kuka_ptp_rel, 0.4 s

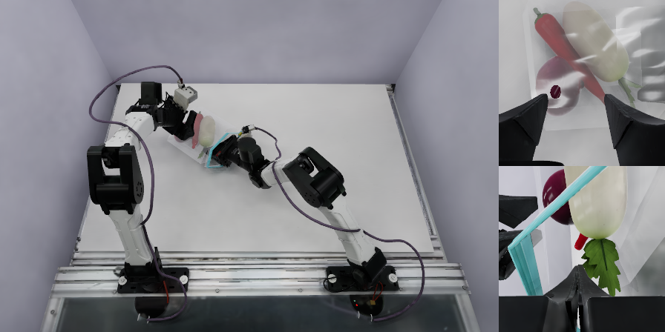R joints 43 140 81 48 -6 81, 427 168 56, 63 75 -20, -3 -24 -97, 0. L joints 0 113 87 -27 27 31, 487 242 104, 53 -46 -71, -65 -76 1, 65. Camera -170 29 967, 50 -1 -86, -1 -100 0

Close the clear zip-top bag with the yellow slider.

R: PTP_REL {A1 -0.06, A2 0.20, A3 0.02, A4 0.23, A5 -0.37, A6 0.25}
L: GRIP(65.1)
